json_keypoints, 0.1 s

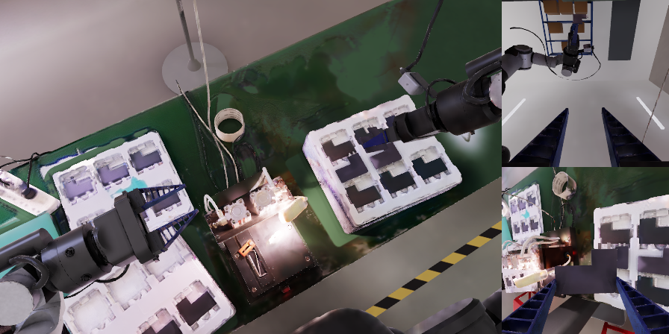R 350 -406 276, 35 46 -82, -6 -86 -51, 79. L 381 14 419, 1 -100 0, 100 1 0, 47. Camera 193 -5 997, 31 -17 -94, -47 -88 0
{"right": {"points": [308.8, -461.5, 374.1, 353.4, -363.4, 301.6, 347.4, -448.4, 250.8]}, "left": {"points": [380.5, 134.1, 419.6, 414.8, 14.4, 419.5, 347.9, 13.9, 419.4]}}

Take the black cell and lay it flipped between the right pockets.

{"right": {"points": [306.5, -483.9, 363.2, 350.2, -399.2, 277.9, 343.7, -479.0, 241.0]}, "left": {"points": [380.3, 134.1, 419.7, 414.3, 14.3, 419.6, 348.0, 13.8, 419.5]}}
